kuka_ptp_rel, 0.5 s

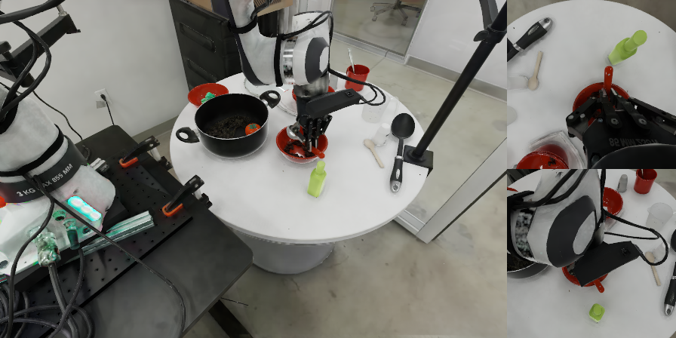R joints -25 48 8 -109 -43 150 -49, 550 -191 83, -8 -23 -97, -93 36 -1, 14. Camera 54 -466 614, 45 48 -75, 70 -72 -4

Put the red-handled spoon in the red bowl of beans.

PTP_REL {A1 0.59, A2 1.80, A3 -0.54, A4 1.48, A5 -0.65, A6 0.39, A7 0.62}
GRIP(3.4)
